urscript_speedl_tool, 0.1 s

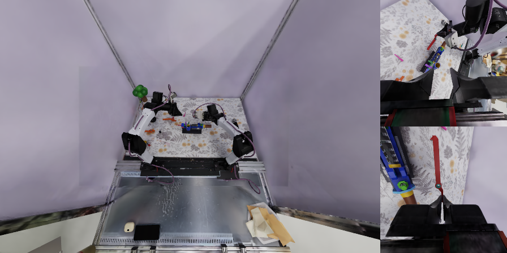R 147 818 581, -36 73 58, 7 -60 79, 5. L -80 689 521, 89 40 22, 40 -47 -78, 46. Camera 972, 0 87 50, 100 0 0

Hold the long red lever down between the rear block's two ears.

speedl(in_tool([0.120, 0.049, -0.048, -0.17, 0.21, -0.35]), a=5) # right
rq_move(255) # right
speedl(in_tool([0.057, 0.002, 0.056, -0.03, 0.04, 0.11]), a=5) # left
rq_move(124) # left
